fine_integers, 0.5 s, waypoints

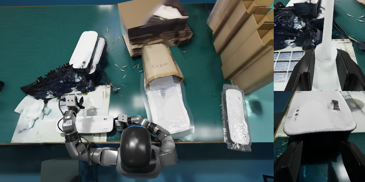R 204 157 58, -5 93 -37, 100 2 -9, 49. L 333 361 207, 90 -1 -44, -1 -100 1, 26. Camera 7 -2 1007, 42 1 -91, -1 -100 -1
20442,15652,5762,-14924,-14276,-9149,4927,33280,36100,20735,26560,-22,16471,2624

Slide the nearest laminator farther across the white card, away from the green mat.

20207,19253,7414,-14783,-14017,-8960,4947,33286,36113,20761,26567,-29,16484,0
